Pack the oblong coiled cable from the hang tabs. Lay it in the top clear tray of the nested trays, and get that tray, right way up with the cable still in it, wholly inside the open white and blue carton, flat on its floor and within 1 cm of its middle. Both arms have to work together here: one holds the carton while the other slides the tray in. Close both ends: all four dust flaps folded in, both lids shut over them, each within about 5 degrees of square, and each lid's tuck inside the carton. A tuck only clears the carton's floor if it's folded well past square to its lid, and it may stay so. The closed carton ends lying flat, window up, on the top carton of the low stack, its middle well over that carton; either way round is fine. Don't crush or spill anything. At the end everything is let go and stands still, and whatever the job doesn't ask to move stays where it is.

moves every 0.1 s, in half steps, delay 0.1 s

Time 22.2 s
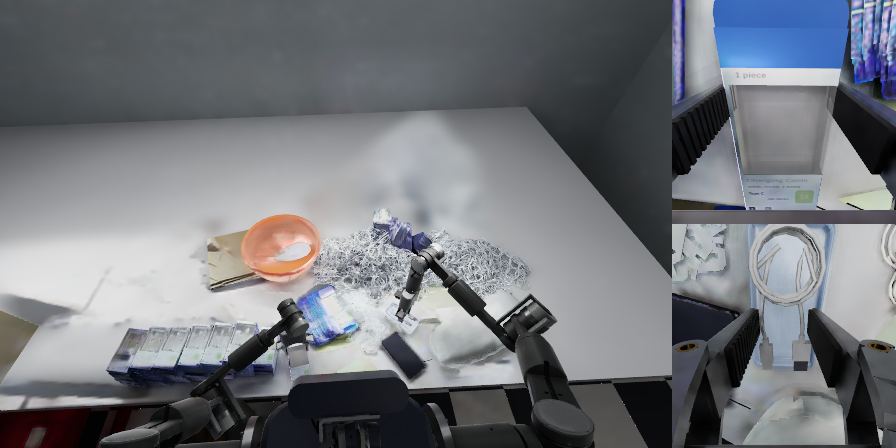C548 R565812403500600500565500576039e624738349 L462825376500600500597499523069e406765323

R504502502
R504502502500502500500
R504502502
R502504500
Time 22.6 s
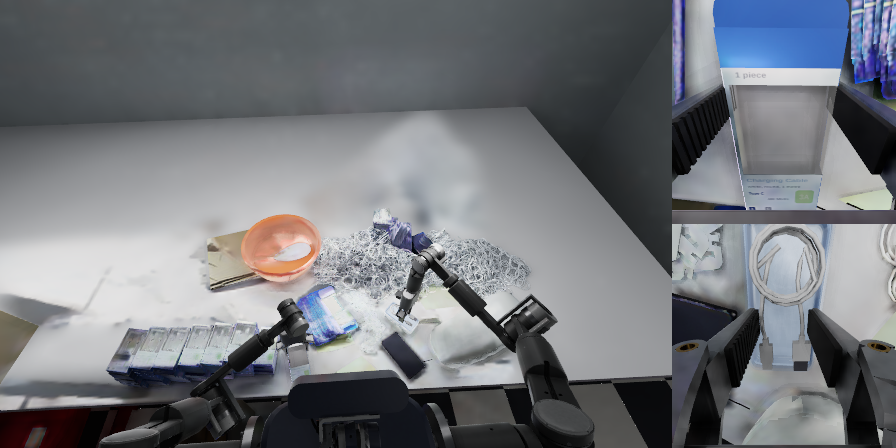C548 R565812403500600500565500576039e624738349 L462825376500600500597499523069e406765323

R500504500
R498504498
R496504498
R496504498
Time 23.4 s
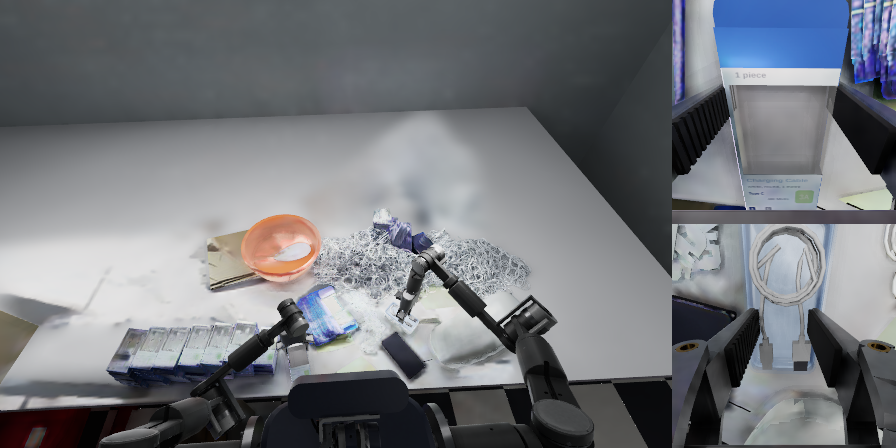C548 R565813403500600500566500575039e624739349 L462825376500600500597499523069e406765323

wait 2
R498502502
R498504502
R500504500
R500504500
R500506500
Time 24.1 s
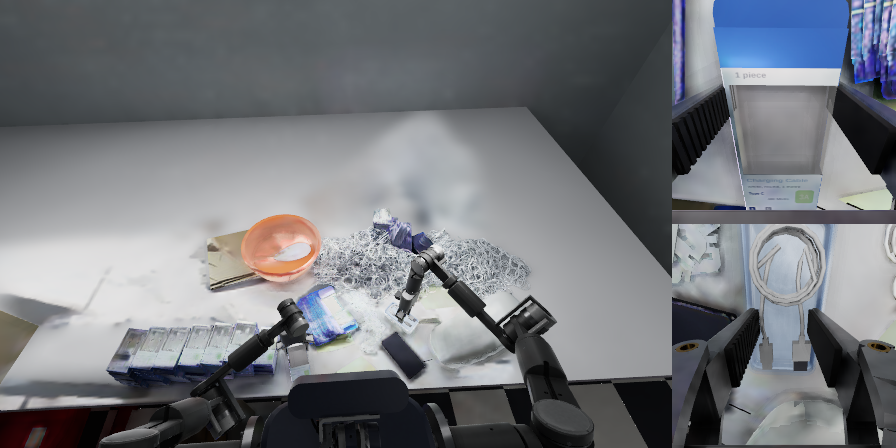C548 R565814403500600500566500575039e624739349 L462825376500600500597499523069e406765323

R502506500
R500504500
R500504500
R500506500
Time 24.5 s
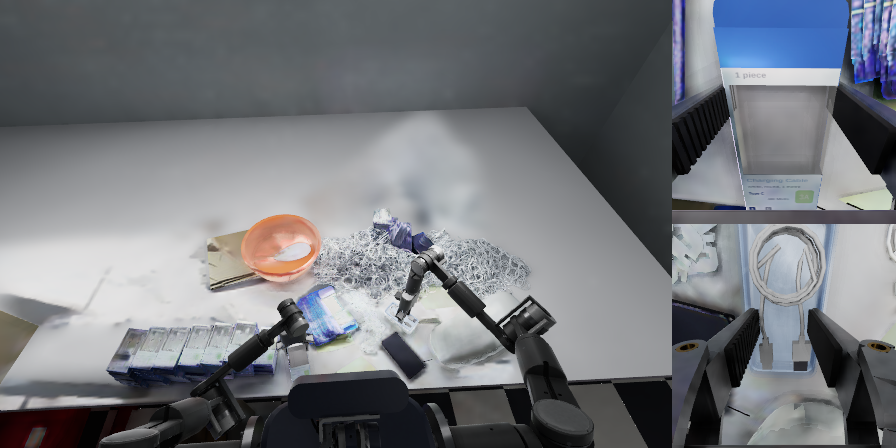C548 R565815403500600500566500575039e624739349 L462825376500600500597499523069e406765323

R500506500
hold
hold
hold
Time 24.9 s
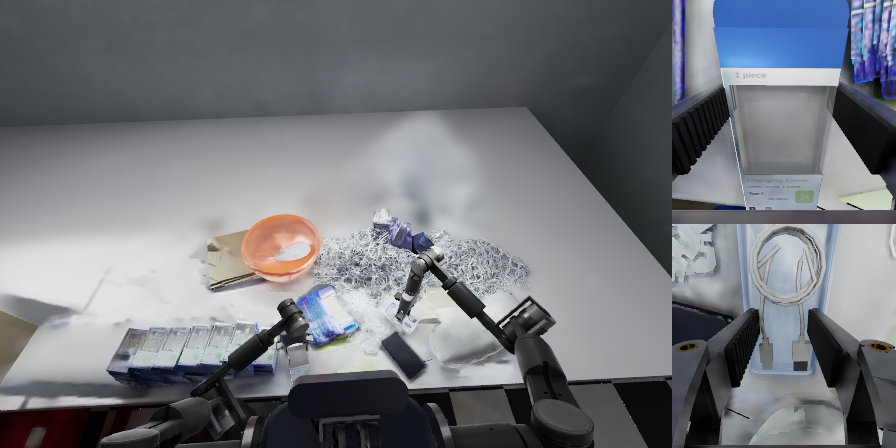C548 R565816403500600500566500575039e623739348 L462825376500600500597499523069e406765323

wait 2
R500500500500498500514
R500500500500498500513
R500500500500500500511
R500500500500500500510
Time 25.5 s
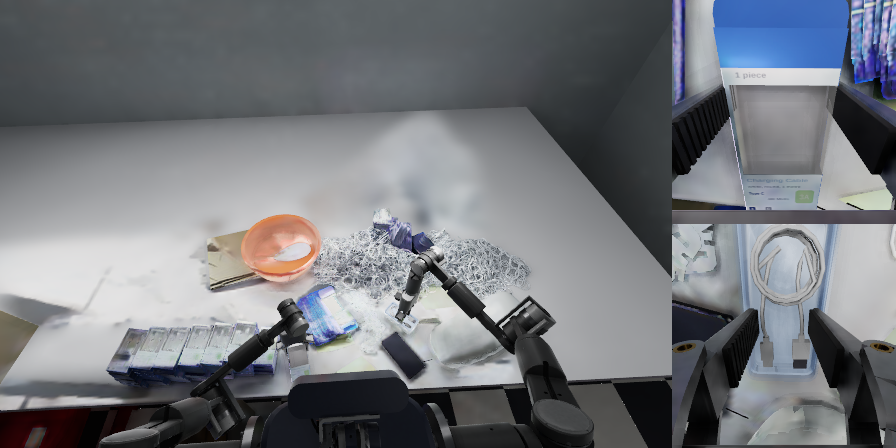C548 R565816403500600500565500576040e624739348 L462825376500600500597499523069e406765323

R500500500500500500510
R500500500500500500510
R500500500500500500510
R500500500500500500510
R500500500500500500510
R502492502500500500510 L500498500
R502484504502502500510 L500494498
R502486504502502500510 L500492500
R502490502500500500510 L500490500
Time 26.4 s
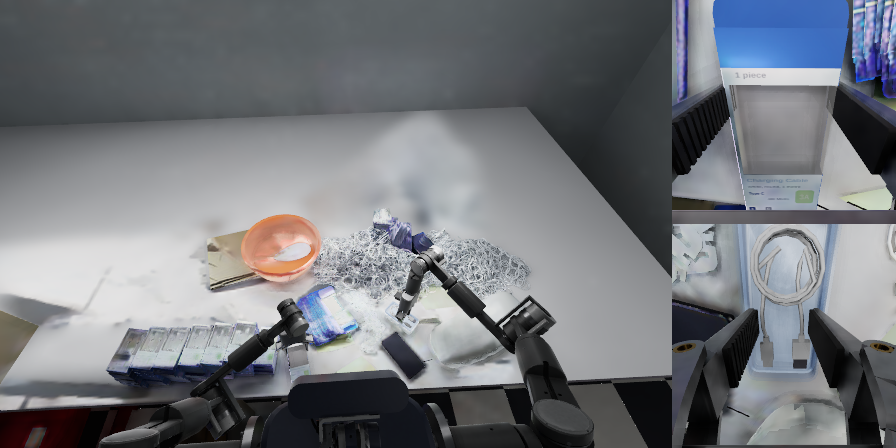C548 R565814403500600500566500575040e624739349 L462824376500600500597500523069e406765323

R502490500500500500510 L500488500
R500488500500500500510 L500486500
R502486502500500500510 L502482502
R500484502500500500510 L502480502
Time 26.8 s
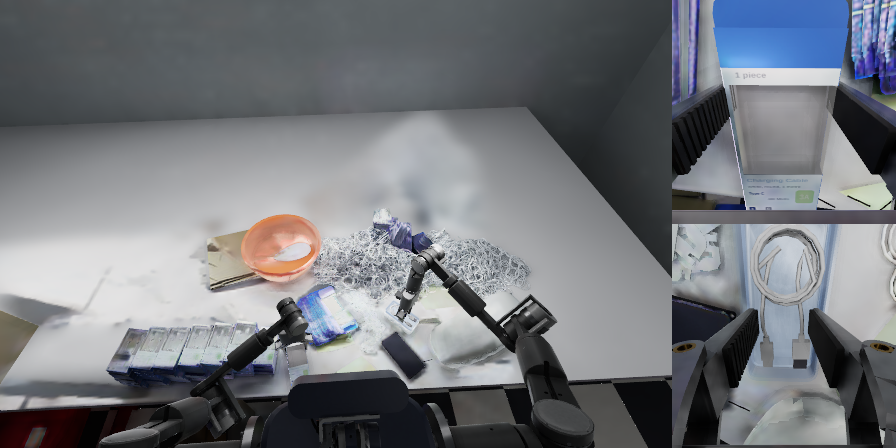C548 R565812403500600500566500575040e624738349 L461821375500600500597500523069e406764324

R502480502500500500510 L502478502
R500476502500500500510 L500476500
R500472502500500500510 L502478500
R500470502502500500510 L502480502
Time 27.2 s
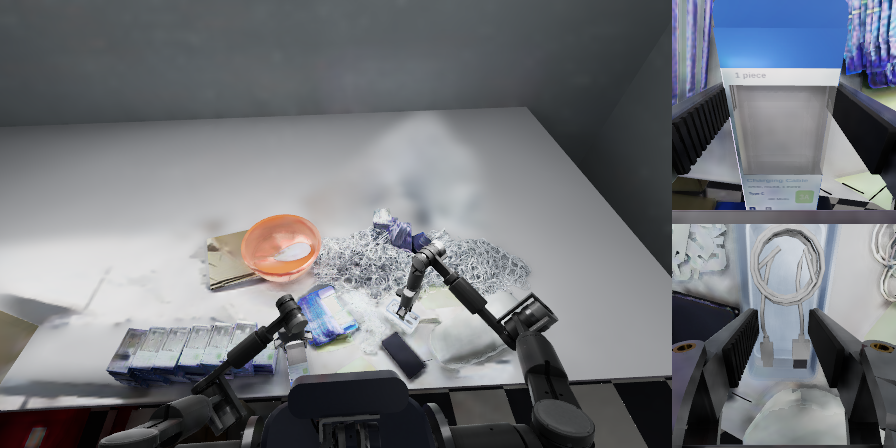C548 R565808403500600499565500576040e624736350 L461817375500600500597500523069e407763325

R500472502502500500510 L500482502
R502484502500500500510 L500490502e494492510
R502496502500502500510 Le492494508
R502500500500502500510
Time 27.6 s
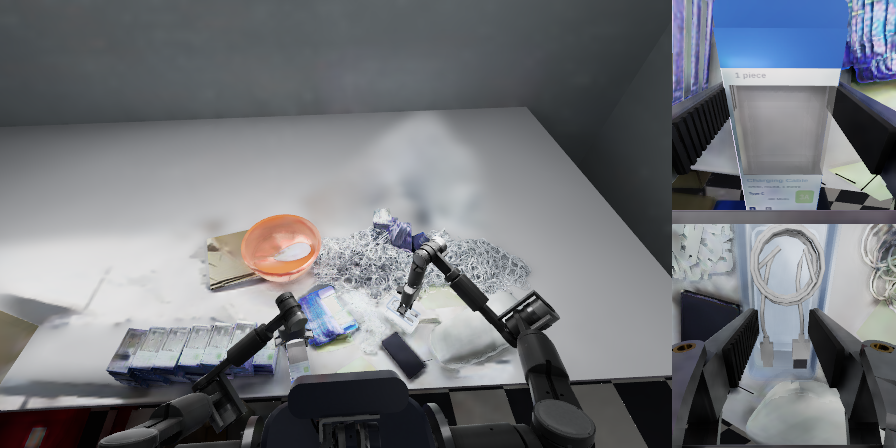C548 R565804403500600500566500575040e624735351 L462815375500600500597500523069e407762326

R500500500500500500510
R500500500500500500510
R500500500500500500510
R500500500500500500510 L502498500500498498500e502500500
R500500500500500500510 L506494498500492498500e504500500
R500500500500500500510 L512488497500486498500e510498502
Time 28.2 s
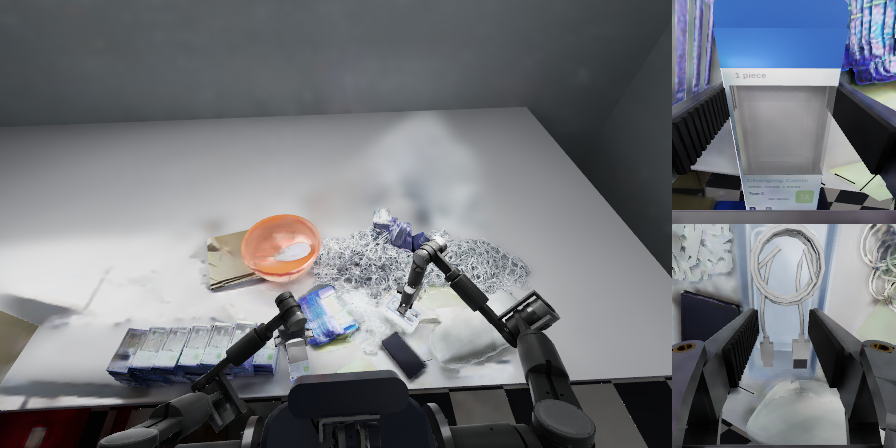C548 R565804403500600500566500575040e624735351 L462814376501600501597499526069e407762327

R500500500500500500510 L518480495498480498500e516498503
R500500500500500500510 L522476493498474496500e520498503
R500500500500500500510 L528470493500470494500e522498501
R500500500500500500510 L530464491500466494500e524498501
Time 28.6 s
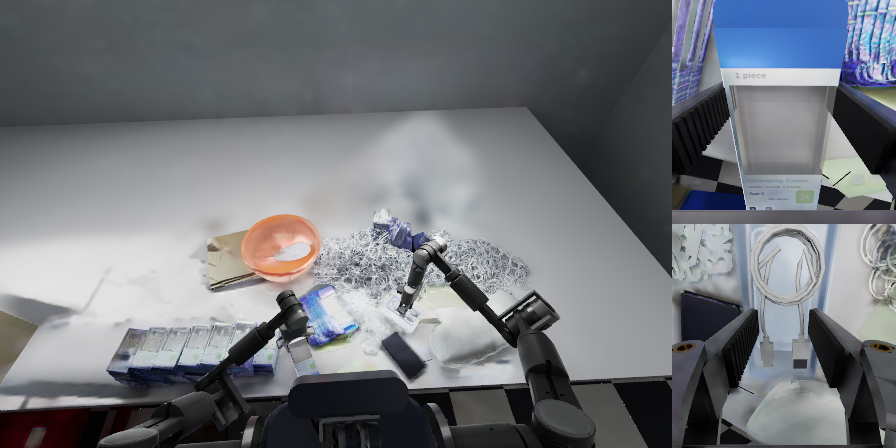C548 R565804403500600500566500575040e624735351 L466810374503600500590498544069e410762327

R500500500500500500510 L533462490498462494500e528496503
R500500500500500500510 L535458490498458492500e530494503
R500500500500500500510 L535458490496456492500e532494502
R500500500500500500510 L533458488496456494500e534492502
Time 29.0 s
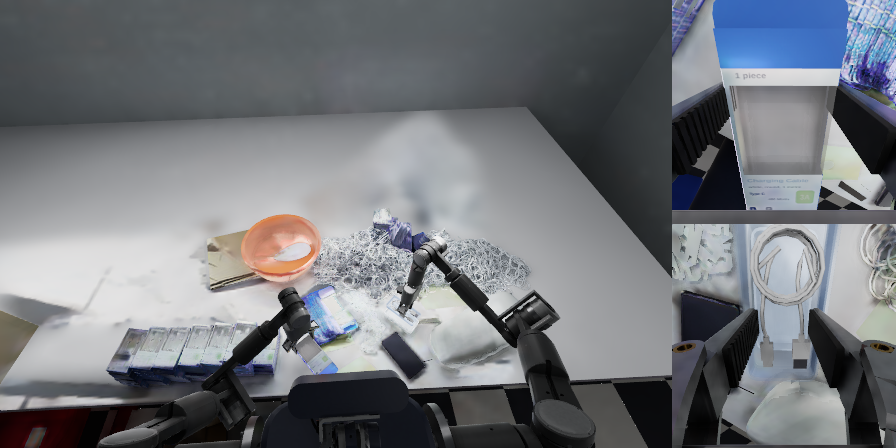C548 R565804403500600500566500575040e624735351 L472802372507600500571495571069e416761327

R500500500500500500510 L535454488496456494500e534492502
R500500500500500500510 L533454488496458492500e532492502
R500500500500500500510 L531456487496458492500e532492502
R500500500500500500510 L527458487494460494500e530492501
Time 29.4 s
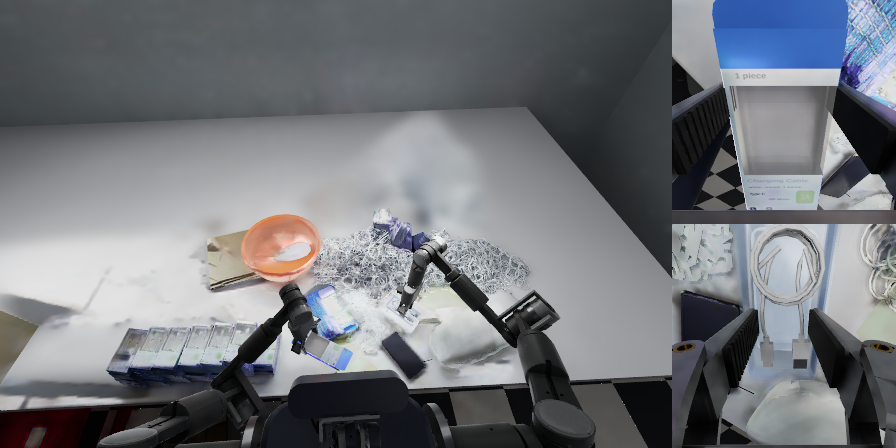C548 R565804403500600500566500575040e624735351 L478793369512599500542495591069e422759328

R500500500500500500510 L525460487494462494500e530492501
R500500500500500500510 L523464489496464494500e526492499
R500500500500500500510 L521468489496468494500e522494499
R500500500500500500510 L516472491496474496500e520494501
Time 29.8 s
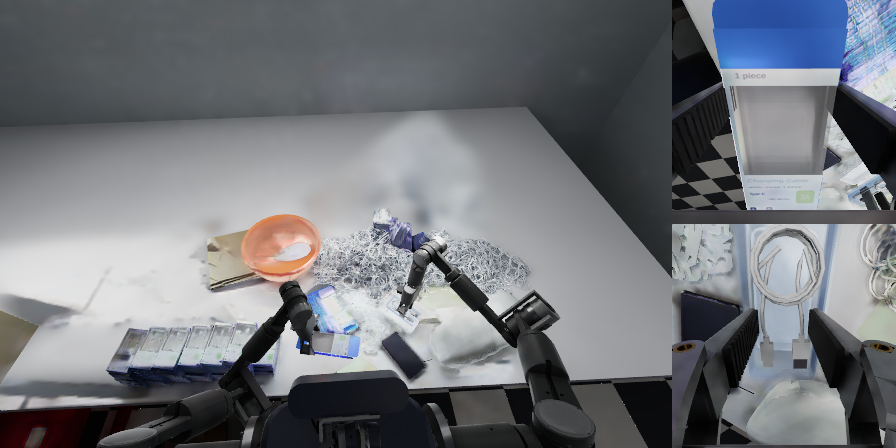C548 R565804403500600500566500575040e624735351 L482785366516599500515498599069e427758328

R500500500500500500510 L512478493496480496500e518494501
R500500500500500500510 L510484496496486496500e512496501
R500500500500500500510 L506490496498492498500e508498500
R500500500500500500510 L502496498e504500500
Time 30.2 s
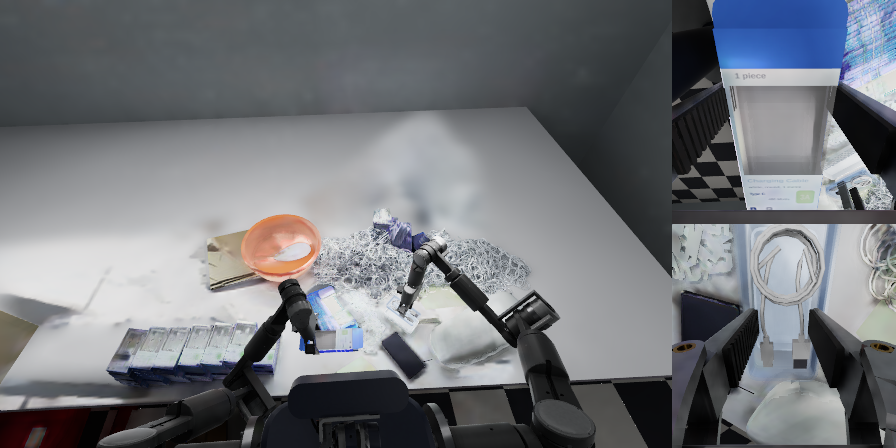C548 R565804403500600500566500575040e624735351 L484782365517598499504500600069e430757328

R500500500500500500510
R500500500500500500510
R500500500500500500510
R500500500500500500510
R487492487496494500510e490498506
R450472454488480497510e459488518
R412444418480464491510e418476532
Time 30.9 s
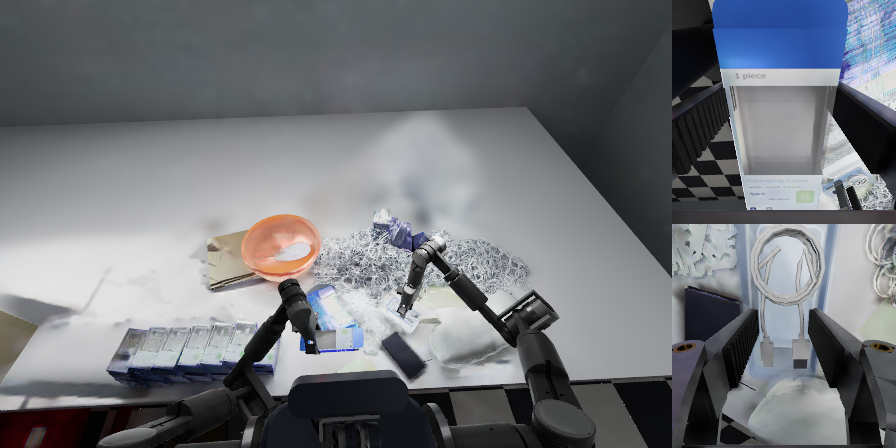C548 R562802399502600495562503579040e619733353 L484781365518598500504500600069e430757328

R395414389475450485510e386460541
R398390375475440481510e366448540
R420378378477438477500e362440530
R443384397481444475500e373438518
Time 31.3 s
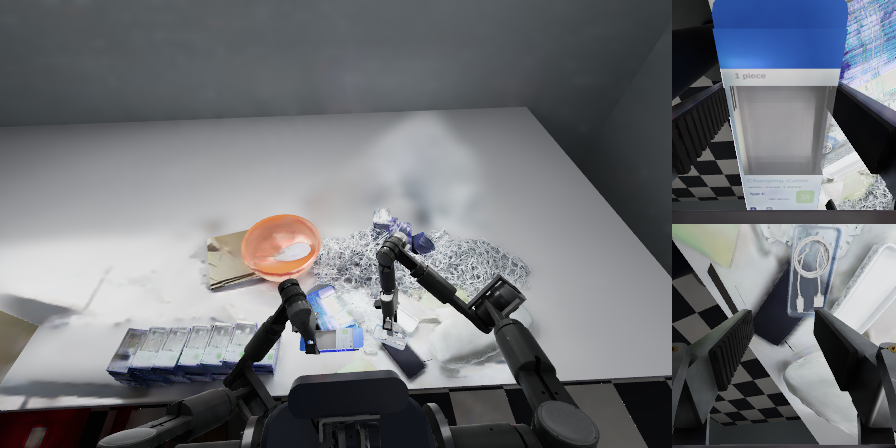C548 R545781373522596480527514595049e598725359 L484781365518598500504500600069e430757328

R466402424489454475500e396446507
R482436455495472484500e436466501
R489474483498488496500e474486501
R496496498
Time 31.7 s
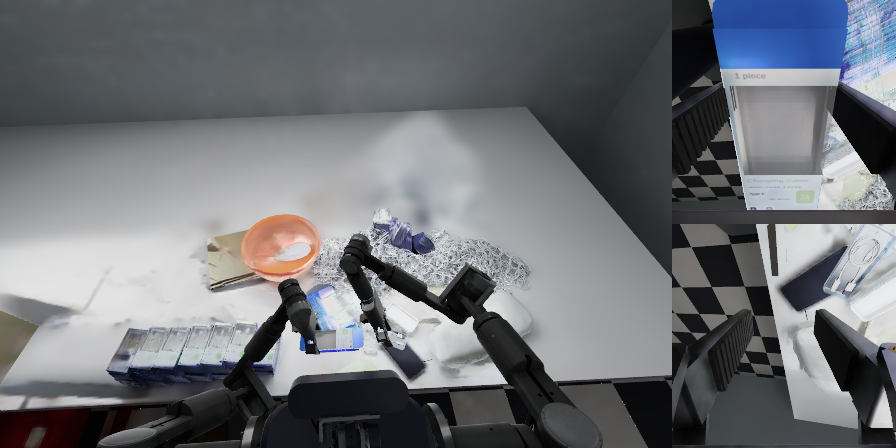C548 R541767362538591481506518598049e582717361 L484781365518598500504500600069e430757328

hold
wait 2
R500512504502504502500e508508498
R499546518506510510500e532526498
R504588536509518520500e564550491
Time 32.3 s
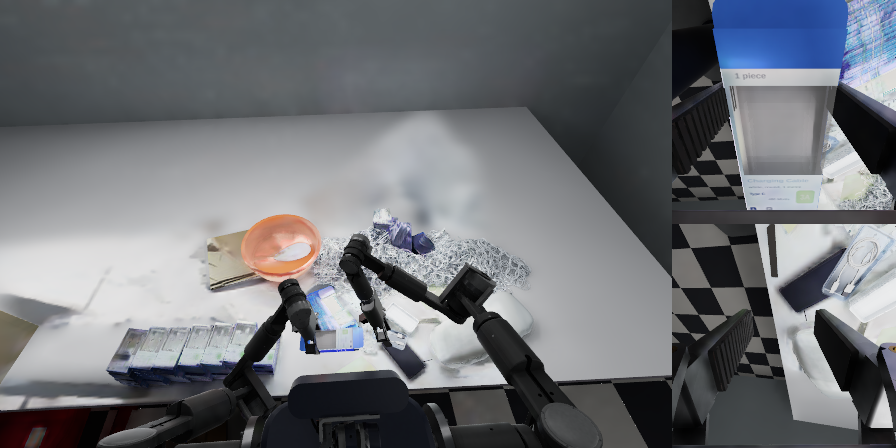C548 R540770364534592482509516598049e586720360 L484781365518598500504500600069e430757328

R516618551513526525500e593570482
R529632557515532527500e607578471
R543634556517532525500e616578459
R554626553519530521500e614568451
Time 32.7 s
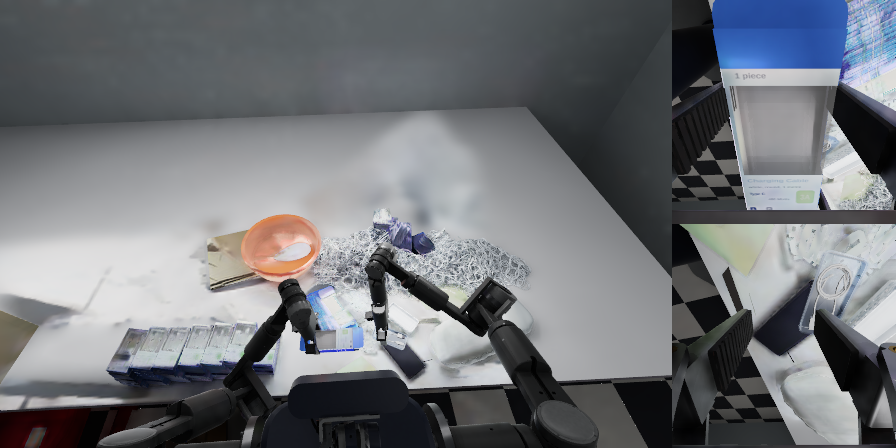C548 R543796377511599490527507596049e604733355 L484781365518598500504500600069e430757328

R558606545517526517500e603556449
R555580533514520511500e580540456
R535548518508512506500e549524470
R518520505e523510487
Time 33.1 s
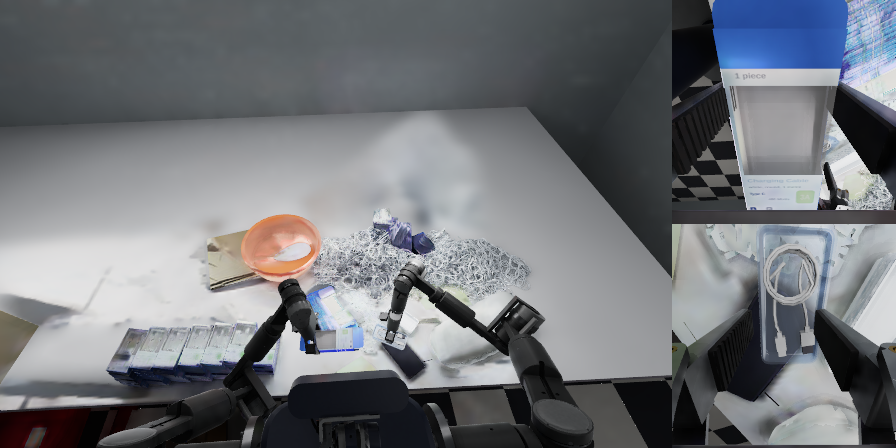C548 R551813384500600500540500592049e620742348 L484781365518598500504500600069e430757328

R506504500
hold
hold
hold
R498500502494502498526
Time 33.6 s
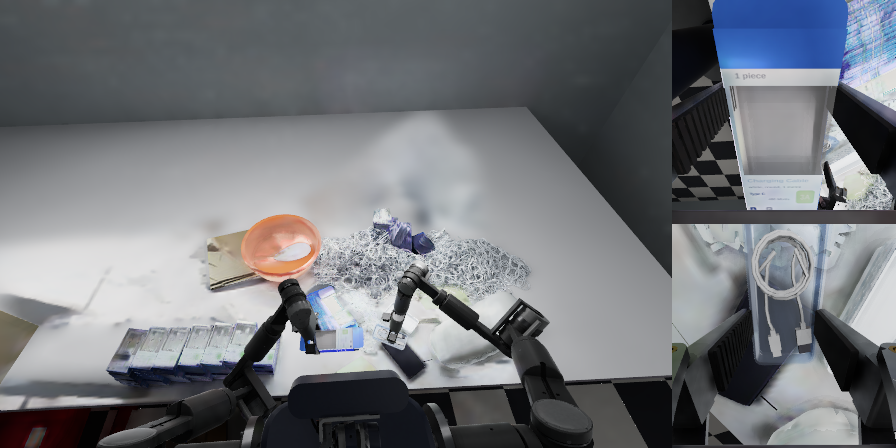C548 R552814384500600500540500592049e621742347 L484781365518598500504500600069e430757328

R498500504488502493526
R496504504494500496519
R494510500500500500505
R498512498
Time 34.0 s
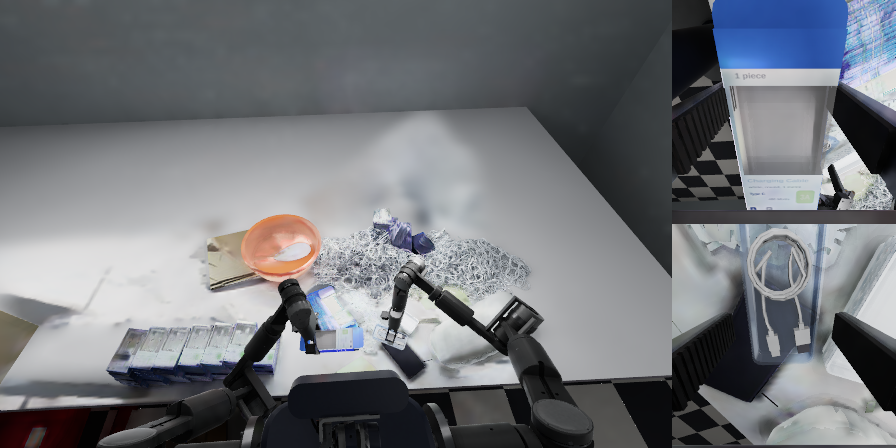C548 R552815385502600495541503591073e618742348 L484781365518598500504500600069e430757328

R502512496
R502512498
R500510498
R500508498
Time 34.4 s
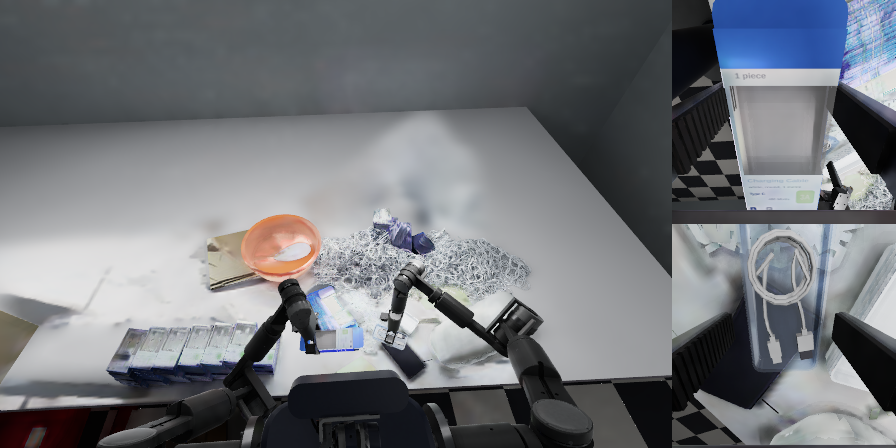C548 R552817385502600496541503591073e619743347 L484781365518598500504500600069e430757328

R500508498
R500506498
R500506498
R500506500
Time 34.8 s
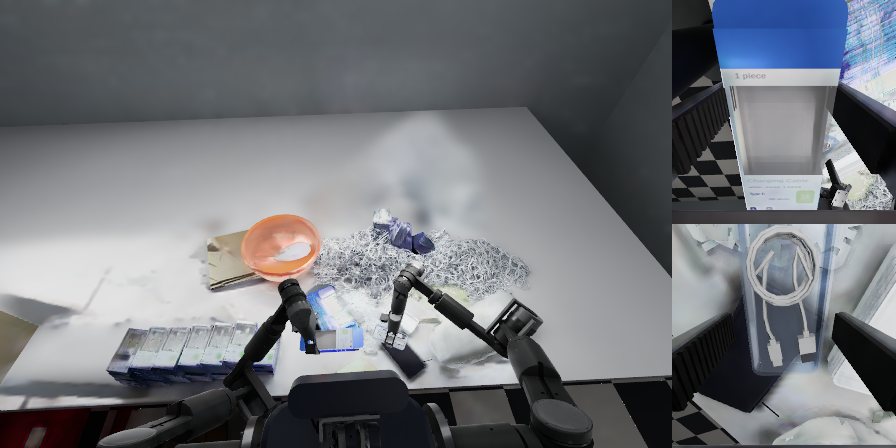C548 R552818384502600496541503591073e619743347 L484781365518598500504500600069e430757328

R500506500
R500506498
R500506498
R500504500
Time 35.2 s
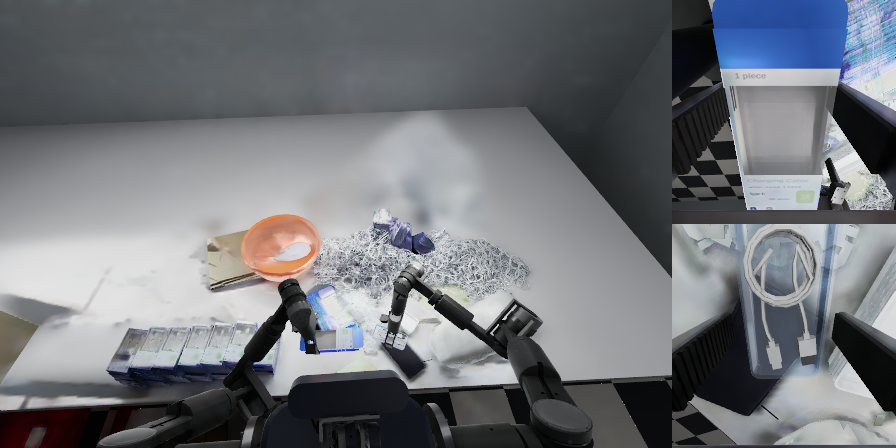C548 R552819384502600496541503591073e619744347 L484781365518598500504500600069e430757328

R500504500
R500506498
R500506498
R500504500
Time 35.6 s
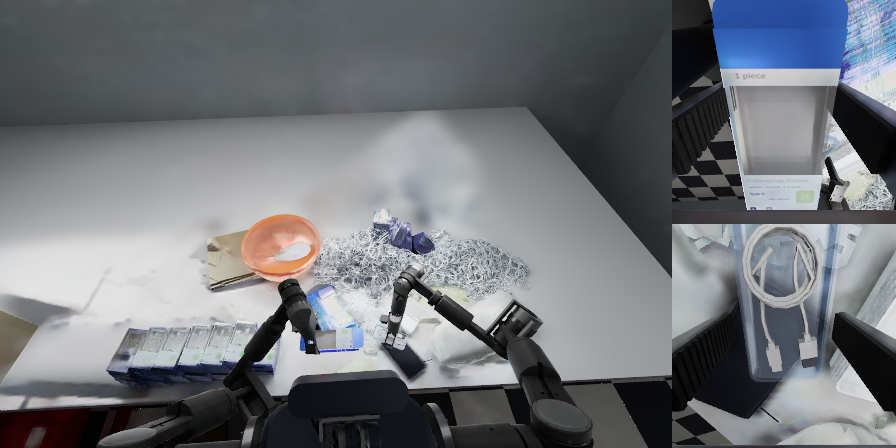C548 R552820384502600496541503591073e619744346 L484781365518598500504500600069e430757328

R500504500
R500506498
R500504498
hold
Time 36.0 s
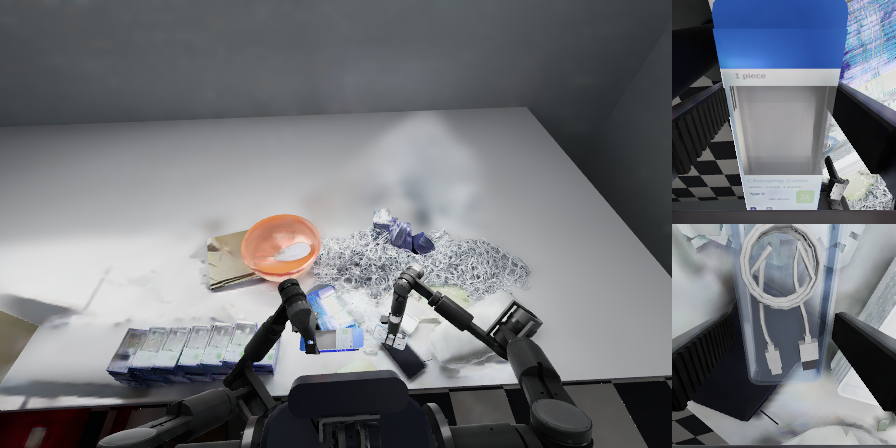C548 R552821384502600496541503591073e619744346 L484781365518598500504500600069e430757328

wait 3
R500500500500500500495
R500500500500500500495
R500500500500500500495
R500500500500500500495
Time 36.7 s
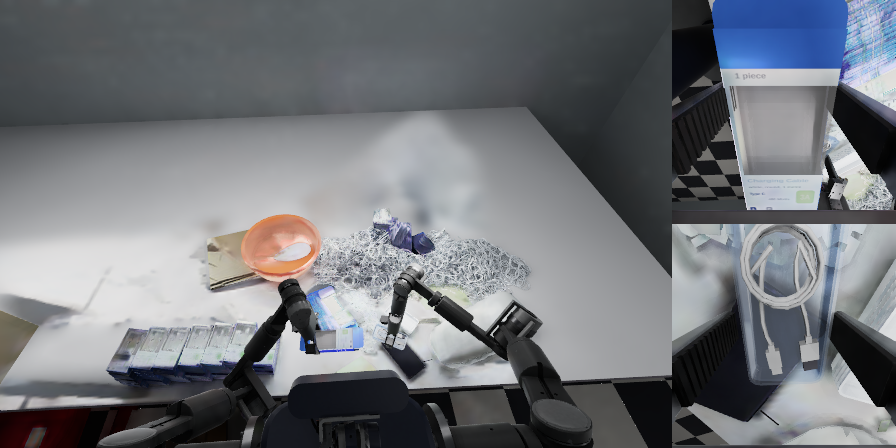C548 R552821384502600496541503591068e619744346 L484781365518598500504500600069e430757328

R500500500500500500495
R500500500500500500495
R500500500500500500495
R500500500500500500495
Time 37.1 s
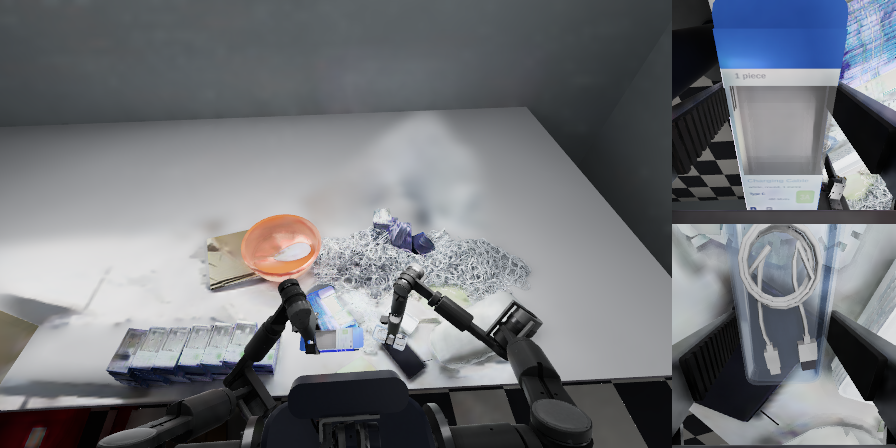C548 R552821384502600496541503591063e619744346 L484781365518598500504500600069e430757328

R500500500500500500495
R500500500500500500495
R500500500500500500508
hold
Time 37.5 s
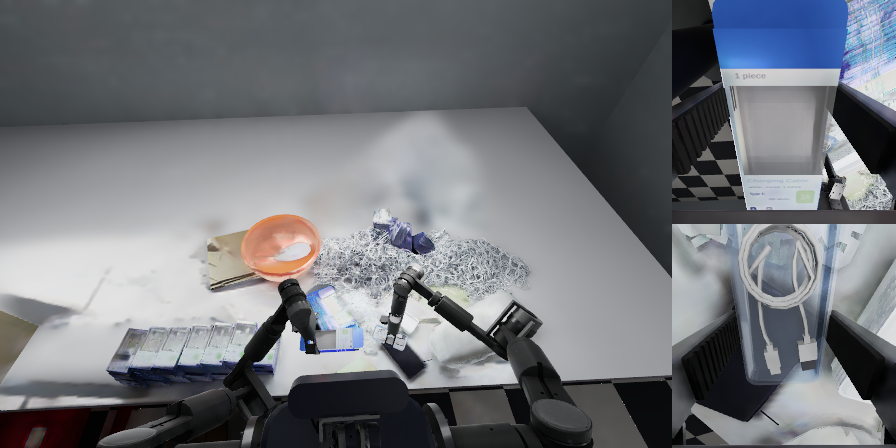C548 R552821384502600496541503591063e619744346 L484781365518598500504500600069e430757328

hold
hold
R502490504
R504478506
R502484504
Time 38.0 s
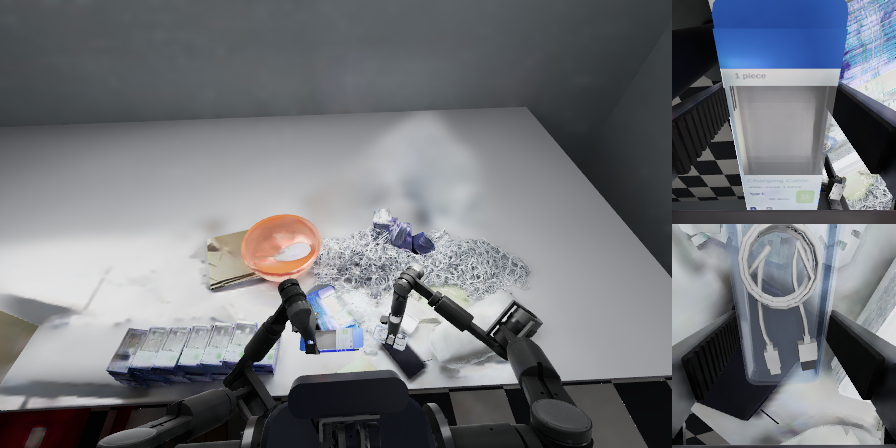C548 R553820384503600495541503591063e619744346 L484781365518598500504500600069e430757328

R502482502
R500474502
R500476504
R500488502
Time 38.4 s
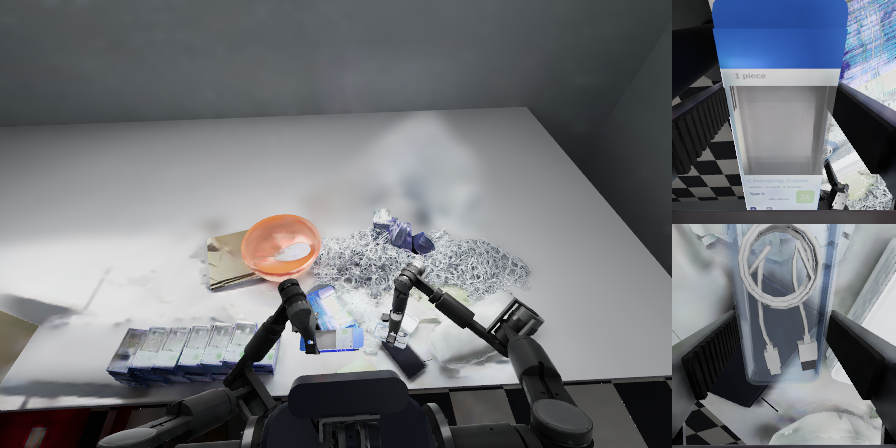C548 R553816384503600495541503591063e619743347 L484781365518598500504500600069e430757328

R500496502
hold
hold
R492488494498498498500e490496506
R471456477494490494500e461482522
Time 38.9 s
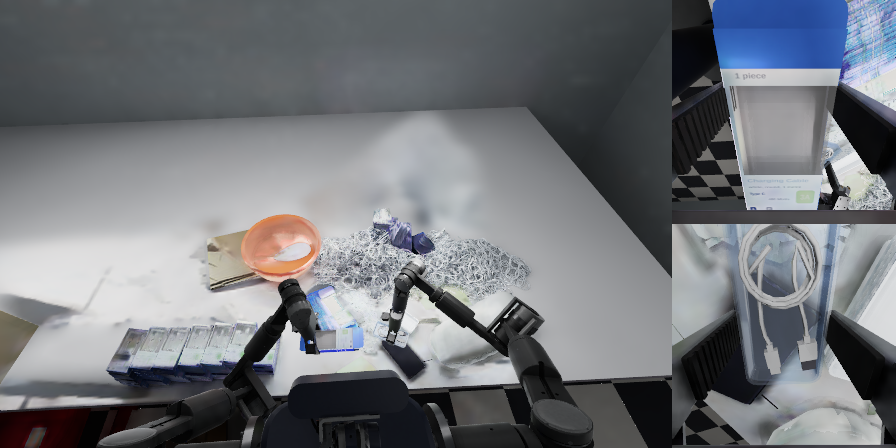C548 R553814384503600495541504591063e616740349 L484781365518598500504500600069e430757328

R446416459493480488500e426462539
R436380447493470480500e396442549
R443358441495464472500e380428546
R453350444499464470500e376418538
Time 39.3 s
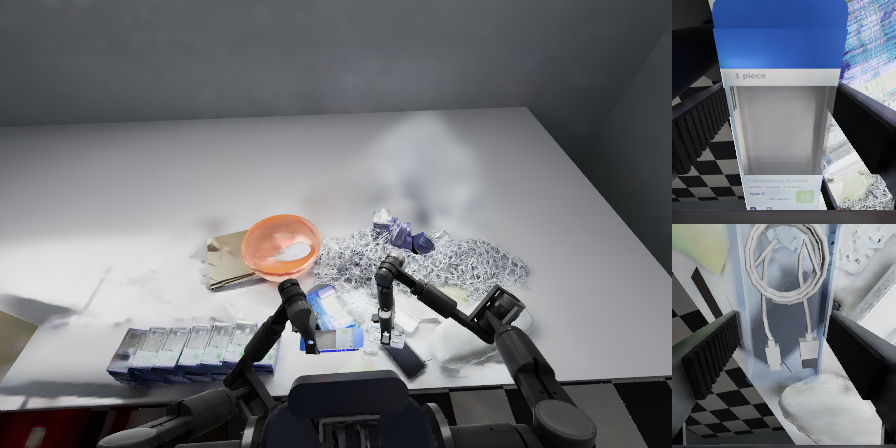C548 R544792372521597490523505597063e600731356 L484781365518598500504500600069e430757328

R466356448503466470500e385418527
R482382461505474474500e409432514
R487426477505484484500e442456505
R492470492502494494500e474480501
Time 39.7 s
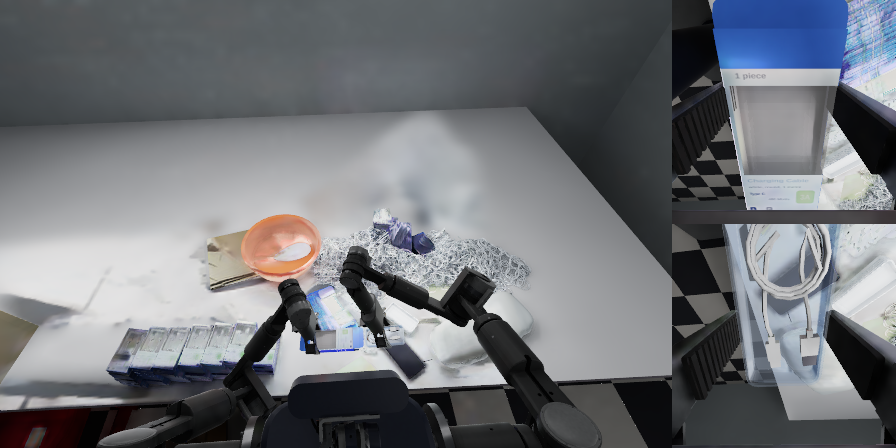C548 R540768364540592498505500600063e583719360 L484781365518598500504500600069e430757328

R496494500
hold
hold
hold
